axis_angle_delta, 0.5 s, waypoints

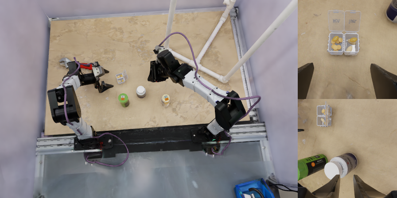R 289 -13 144, 37 55 -75, 29 -83 -47, 18. L 332 211 57, 25 -90 -35, -96 -28 2, 83. Camera -123 19 1215, 27 -1 -96, -6 -100 -1

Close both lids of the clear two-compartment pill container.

right position: 3.3 3.5 -0.5; rotation: 0.29 -0.50 0.81 30.8; gripper: 1.8
left position: 0.0 0.0 0.0; gripper: 8.2
